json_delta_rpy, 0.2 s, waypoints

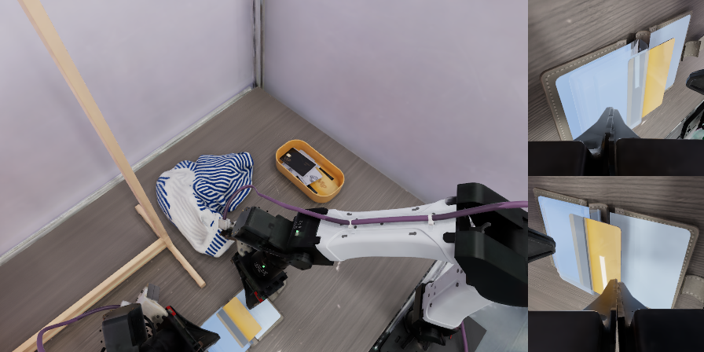R 277 -89 50, 24 47 -85, -5 -87 -49, 0. L 287 9 31, 7 -67 -74, -7 -74 66, 0. Camera 148 6 759, 38 -39 -84, -71 -70 0

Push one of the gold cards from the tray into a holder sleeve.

{"right": {"position": {"x": -4.5, "y": -8.7, "z": -13.9}, "rotation": {"roll": -13.7, "pitch": 1.9, "yaw": -0.6}}, "left": {"position": {"x": -2.9, "y": 3.1, "z": -5.9}, "rotation": {"roll": 2.0, "pitch": 0.5, "yaw": 0.5}}}
